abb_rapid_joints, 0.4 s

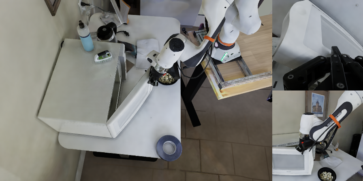R joints 21 11 0 -124 -19 149 45, 581 210 281, 26 -6 -96, 16 99 -1, 0. Camera 782 720 1275, -10 -43 -90, -97 23 0
MoveAbsJ [21.2,11.3,0.3,-124.2,-19.2,148.7,45.1], vmax, fine, tool0;
g_MoveTo 0.0;

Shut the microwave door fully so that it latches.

MoveAbsJ [12.8,14.4,-2.9,-121.0,-15.1,153.9,31.9], vmax, fine, tool0;
